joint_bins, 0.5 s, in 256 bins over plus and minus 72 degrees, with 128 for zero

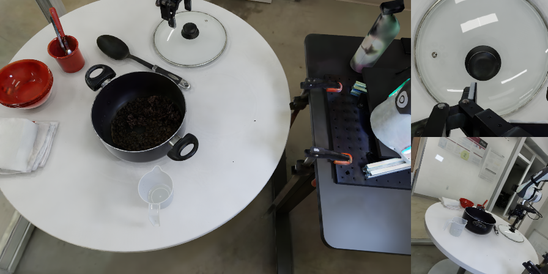R joints -30 47 -3 -96 4 141 -7, 560 -354 112, -3 1 -100, 45 89 0, 82. Camera 431 378 775, 3 -45 -89, -100 -7 0

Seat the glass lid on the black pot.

126 125 128 125 128 129 125 238
